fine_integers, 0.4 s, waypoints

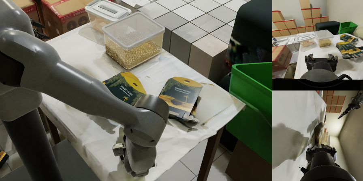R 372 -145 46, 50 85 -19, -7 26 96, 18. L 294 345 212, 78 -20 -60, -26 -96 -2, 89. Camera -142 -837 1033, 45 54 -71, 77 -64 0
37198,-14536,4629,3535,20953,16411,1847,29408,34524,21180,26956,-3756,13608,8940

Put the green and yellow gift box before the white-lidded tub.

37301,-14460,5428,3595,20951,16484,0,29408,34524,21180,26956,-3756,13608,8940
